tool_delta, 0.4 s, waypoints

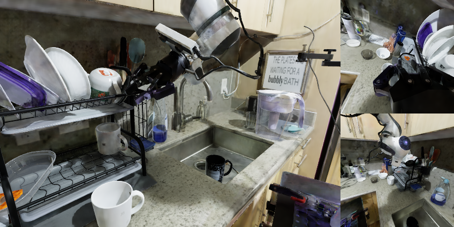R -95 114 518, -73 50 -47, -67 -36 65, 43. Camera 470, 0 30 95, 100 -2 0

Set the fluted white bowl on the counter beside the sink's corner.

R512591504464519547499
